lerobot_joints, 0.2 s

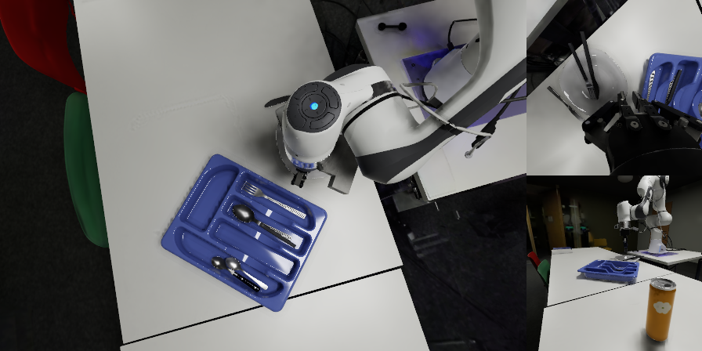R joints 23 12 -9 -133 7 140 46, 475 126 123, -12 1 -99, 60 80 -6, 22. Camera 626 272 817, -7 -21 -97, -96 26 1
{"j1.pos": 23.5, "j2.pos": 12.4, "j3.pos": -9.1, "j4.pos": -133.3, "j5.pos": 7.2, "j6.pos": 139.5, "j7.pos": 46.4, "grip.pos": 25}

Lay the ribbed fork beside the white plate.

{"j1.pos": 27.6, "j2.pos": 25.2, "j3.pos": -9.6, "j4.pos": -117.0, "j5.pos": 3.6, "j6.pos": 136.2, "j7.pos": 59.3, "grip.pos": 24}
